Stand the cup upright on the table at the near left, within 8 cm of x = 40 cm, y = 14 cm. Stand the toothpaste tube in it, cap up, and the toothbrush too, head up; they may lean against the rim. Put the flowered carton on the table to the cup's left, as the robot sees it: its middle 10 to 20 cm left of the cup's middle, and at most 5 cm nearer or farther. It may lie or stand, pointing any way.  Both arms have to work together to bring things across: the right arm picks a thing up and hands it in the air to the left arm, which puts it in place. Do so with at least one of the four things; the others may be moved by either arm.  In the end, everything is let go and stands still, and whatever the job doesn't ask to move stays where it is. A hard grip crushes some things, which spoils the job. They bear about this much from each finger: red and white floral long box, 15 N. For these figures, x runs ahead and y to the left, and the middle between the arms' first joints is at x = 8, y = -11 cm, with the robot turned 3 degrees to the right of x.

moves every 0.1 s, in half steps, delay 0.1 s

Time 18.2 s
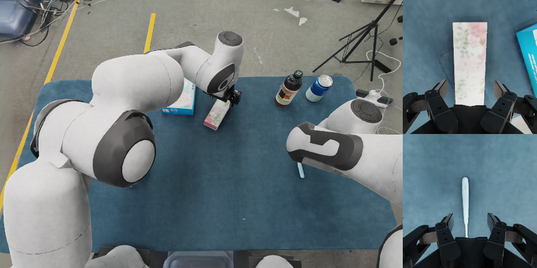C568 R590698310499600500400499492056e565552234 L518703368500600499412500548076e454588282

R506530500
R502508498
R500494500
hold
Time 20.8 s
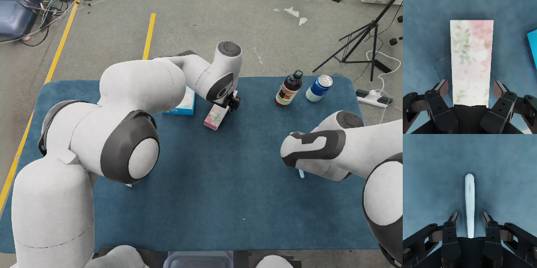C568 R592714310500600499400500493038e571559249 L518711367500600499412500548076e455591284

R500498500500500500462 L500500500500500500478
R500498500500500500465 L500500500500500500482
R500498500500500500475 L500498500500500500491
R500498498500500500485
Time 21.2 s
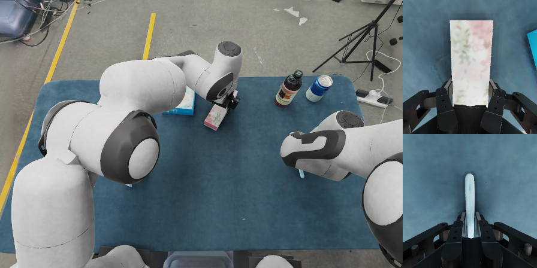C568 R592714310500600500400500493013e571559249 L518711367500600499412500548054e455591284

R500498498500500500489
R500480498500500500489 L500478500
R498464500500500500489 L500456500
R498438498 L500424498
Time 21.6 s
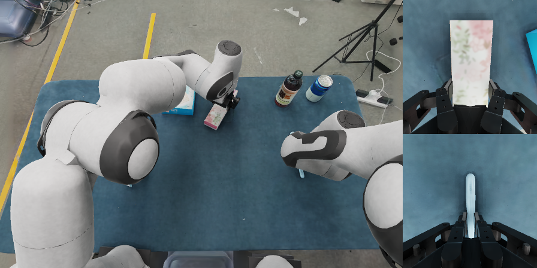C568 R592712310500600500400500493011e570558246 L518709367500600500412500548054e455589283

R498426498 L498408496
R500432496 L498420498
R500446496 L498438498
R500480496 L500476498
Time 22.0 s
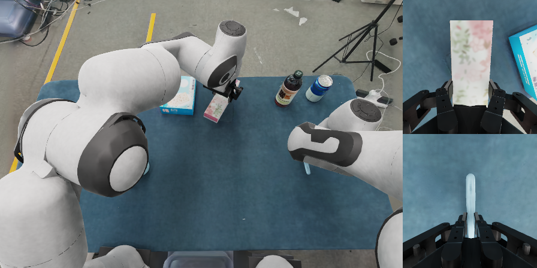C568 R592698310500600500400500493011e566552235 L518691367500600500412500548054e453582279

R502496498 L500496500
R502504498 L500504500
hold
hold
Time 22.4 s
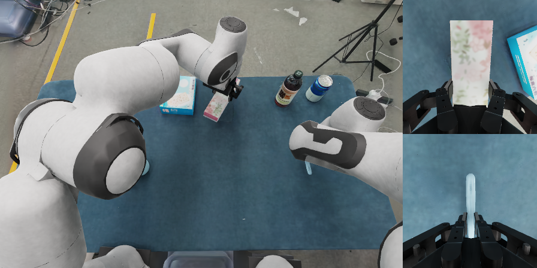C568 R592696310499600499400499493011e566551233 L517690366499600499412500548054e453580278

hold
hold
hold
hold
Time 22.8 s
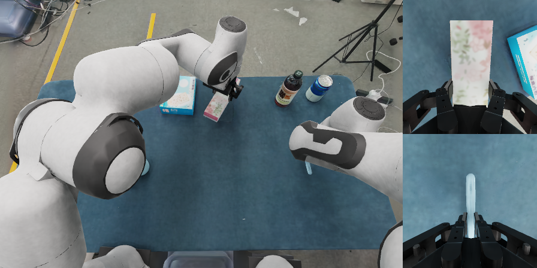C568 R592696310500600500400500493011e565551232 L518690367500600499412500548054e452580278

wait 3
R484486501504494504490 L478500497500496500500
R468472500506488508490 L458498495500490500500
R438444498513480515490 L419494489502484500500
R421430493515472519490 L399490482502480500500
R403420494519466523490 L380492477500476500500
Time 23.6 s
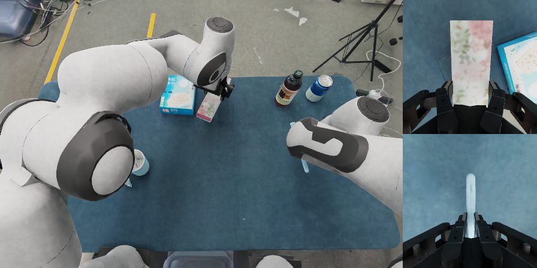C568 R586691310495600504401496484011e563550227 L509690366500600500409500542054e449577276

R395422492522464525490 L374494478500474498500
R385432493524462527490 L373492480500474498500
R383442491524462527490 L372492478500476500500
R377458491524462527490 L374490478500476500500
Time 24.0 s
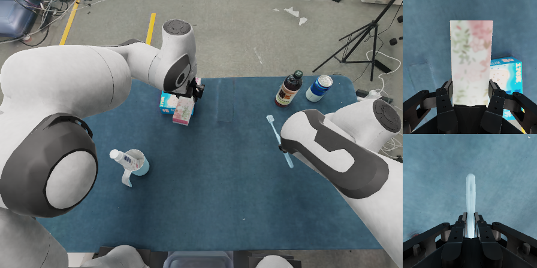C568 R562674309474595516413484453011e557547206 L480688362500600499402500522054e439567268

R373466494524460527490 L376492477502474500500
R369480494524460527490 L374492478502474498500
R371488494524462527490 L374492478500476500500
R369494494524462527490 L375490480500476500500
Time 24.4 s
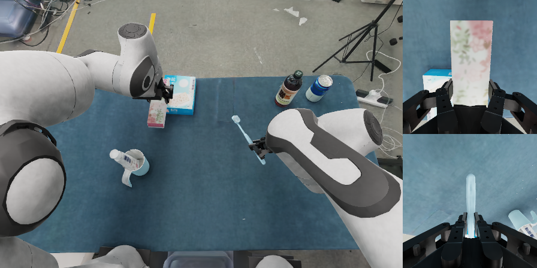C568 R535668308452585520434480427011e560548200 L453686358500600500400500503054e432561261

R370496496522462527490 L375490482500474500500
R370494500522462527490 L376492475500474498500
R372494500524462527490 L376496471500474498500
R372494498524464527490 L385502451502472500500
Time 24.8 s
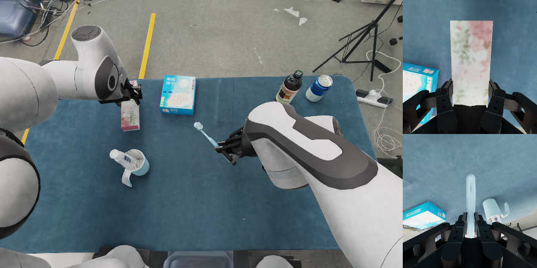C568 R508667306432571516462484409011e560547207 L426685354500600499401500484054e426558255

R370494496524464525490 L392504436502472500500
R376492500521466523490 L416514407500484500500
R384492499519468523490 L432520396
R414494501515474519490 L459528382
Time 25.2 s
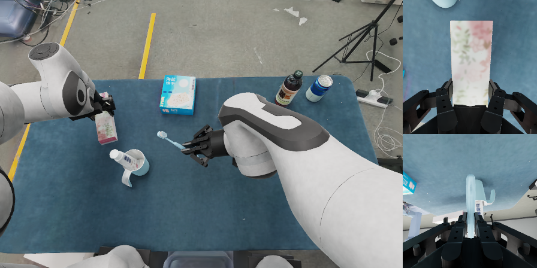C568 R482666304418557506489495401011e554548219 L405687340500600499405500470054e423555248

R436496502511482515490 L473528377
R470494502506492508490 L482530373
R486494501 L482530373
R498494500 L484548397
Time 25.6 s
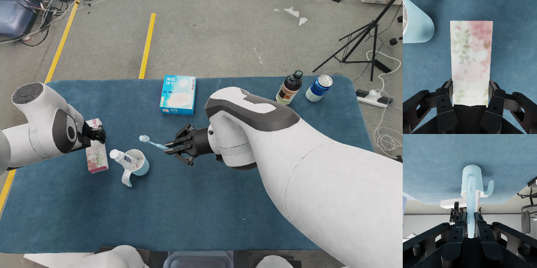C568 R472666304414550500501501400011e550550226 L398694314500600499405500470054e425551238

R498494498 L489562421
R498494498 L496568464
R498496500 L497564486
R498496500 L496542502
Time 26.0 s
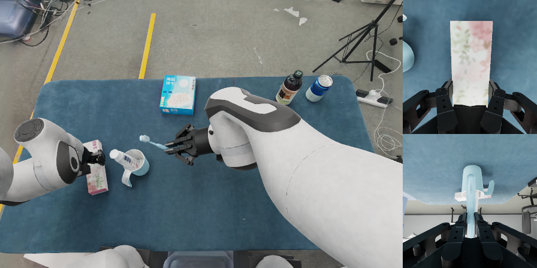C568 R472665304414550500501501400011e550549226 L397706300500600499405500470054e422552239

L498526500
L498506500
hold
hold
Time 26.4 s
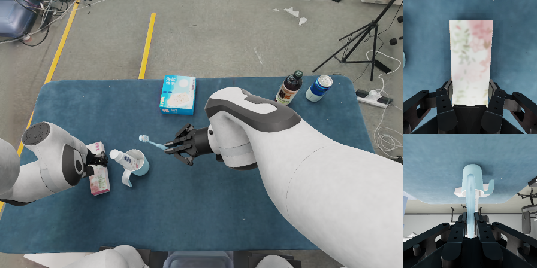C568 R471665304413550500501501400011e550549226 L397711301500600500405500470054e419554245

hold
L498500500500498500512
L500500500500498500512
L500500500500500500509
hold
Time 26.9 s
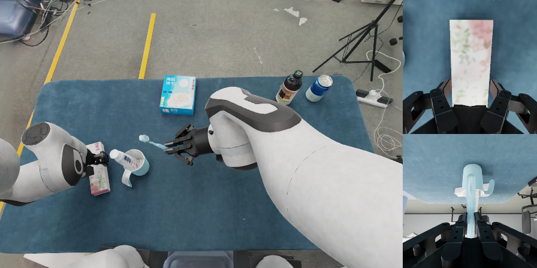C568 R471665304413550500501501400011e550549226 L397711301500600500405500469066e419554244

L500478500500494498500
L502456498498488496500
L506414498494480492500
L508390498491476489500
